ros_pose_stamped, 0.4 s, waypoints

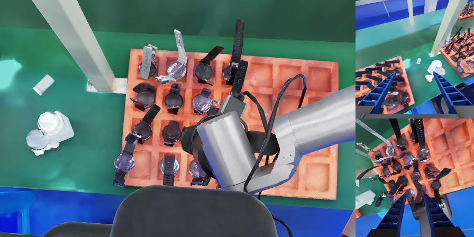R 250 -54 146, 21 10 -97, -38 -91 -17, 43. L 240 422 234, 75 -28 -60, -37 -93 -2, 102. Camera 124 -11 1142, 18 1 -98, 7 -100 0
right_pose: {position: {x: 0.2503, y: -0.0544, z: 0.1461}, orientation: {x: -0.973, y: 0.200, z: -0.092, w: 0.071}}
right_gripper: {position: 0.0433}
left_pose: {position: {x: 0.2404, y: 0.4221, z: 0.2338}, orientation: {x: 0.877, y: -0.171, z: 0.443, w: 0.074}}
left_gripper: {position: 0.1022}

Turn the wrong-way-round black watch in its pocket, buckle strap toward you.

right_pose: {position: {x: 0.2686, y: -0.0495, z: 0.0648}, orientation: {x: -0.971, y: 0.216, z: -0.069, w: 0.074}}
right_gripper: {position: 0.0445}
